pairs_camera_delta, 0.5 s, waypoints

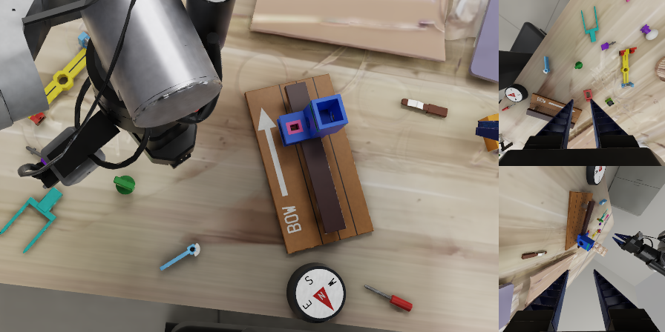R 294 -45 750, -92 -11 38, -39 21 -89, 50. L -114 -40 684, -18 22 96, -62 -78 6, 36. Camera 847, 12 -16 -98

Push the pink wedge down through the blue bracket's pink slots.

R: position x=+0 y=+0 z=+0 grip=+1 | L: position x=-88 y=+22 z=+2 rotation rx=-0.4 ry=-3.1 rz=-9.1 grip=-1
